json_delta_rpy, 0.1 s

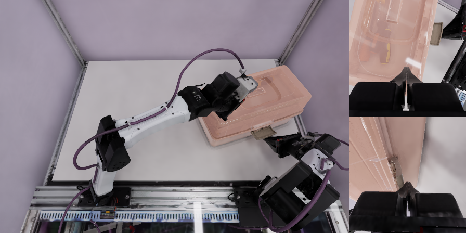R 218 -352 98, 77 27 -58, -56 -17 -81, 0. L 269 -179 234, 39 -68 -62, -87 -49 0, 0. Camera -126 11 858, 51 2 -86, 1 -100 -2

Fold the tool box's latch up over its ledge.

{"right": {"position": {"x": 4.4, "y": 0.7, "z": 2.2}, "rotation": {"roll": 0.2, "pitch": -0.8, "yaw": -0.2}}}
